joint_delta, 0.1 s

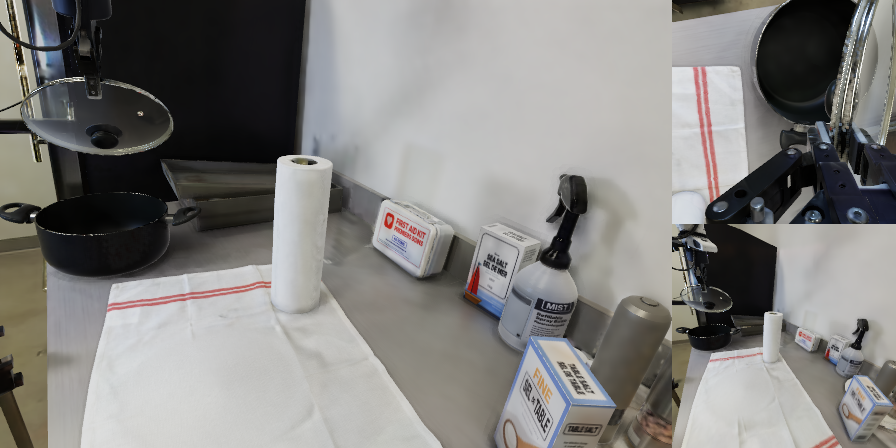R joints 2 -22 25 -140 27 125 22, 388 267 363, 2 27 -96, 16 95 27, 17. Camera 337 -531 448, 54 75 -39, 83 -55 9

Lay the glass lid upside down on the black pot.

R557490418406681580282483
